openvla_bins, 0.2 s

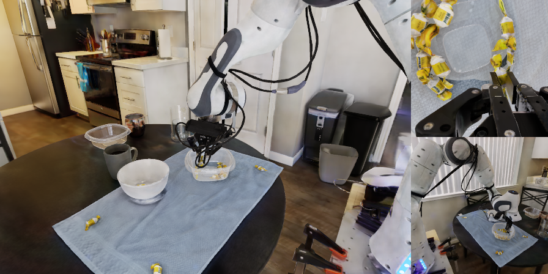R -13 83 943, -15 89 43, -97 -21 10, 13. Camera 502, -1 -91 -41

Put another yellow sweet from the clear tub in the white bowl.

125 107 111 127 133 119 1
